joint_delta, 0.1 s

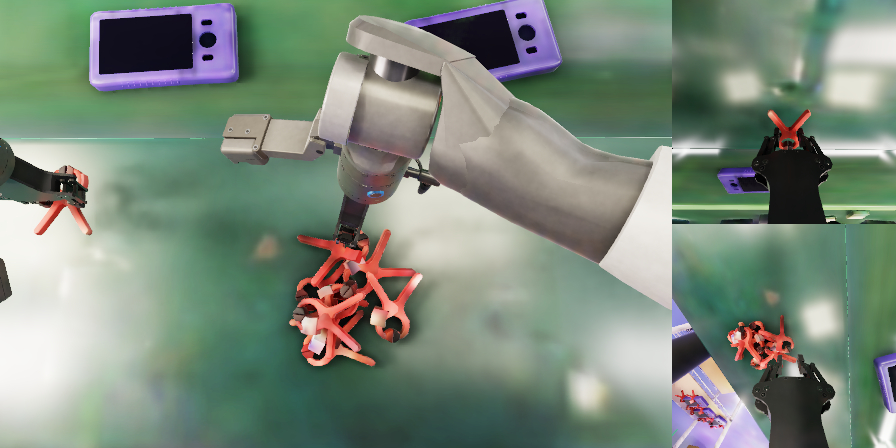R joints 84 12 -103 -74 49 68 44, 407 -15 93, -12 7 -99, 96 -26 -13, 28. L joints -93 49 124 -74 37 -56 -35, 441 342 55, -3 -1 -100, 0 100 -1, 33. Camera 301 -3 696, 17 1 -99, 0 -100 -1

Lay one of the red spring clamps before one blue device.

R510471478518570502454499 L522496496521538501536485
